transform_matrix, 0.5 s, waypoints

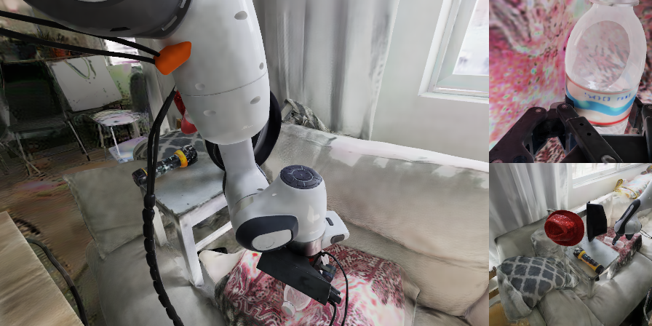R 548 -264 114, 19 1 -98, -4 100 0, 52. Camera 160 -414 658, 68 57 -46, 62 -79 -6
matrix: -0.982 -0.042 0.185 0.548 -0.042 0.999 0.006 -0.264 -0.185 -0.001 -0.983 0.114; gripper: 0.052

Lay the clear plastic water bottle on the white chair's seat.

matrix: -0.982 -0.044 0.186 0.512 -0.043 0.999 0.010 -0.246 -0.186 0.002 -0.983 0.186; gripper: 0.013
